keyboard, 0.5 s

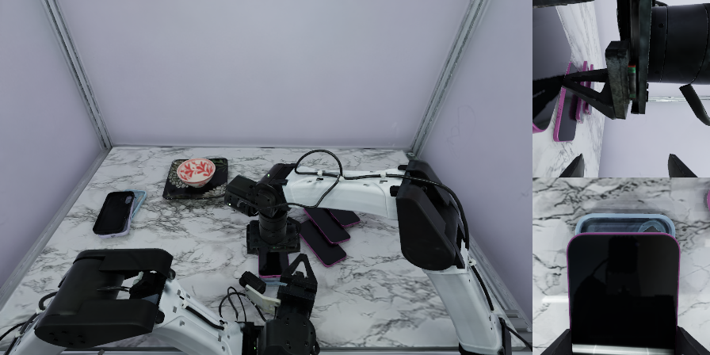R 25 596 432, 3 98 19, 100 -4 3, 71. L 78 531 340, 24 1 97, 2 -100 0, 62. Camera 645, 1 65 76, 100 -1 0

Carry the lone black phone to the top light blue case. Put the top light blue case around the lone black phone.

R> d1 f6 l1 x11
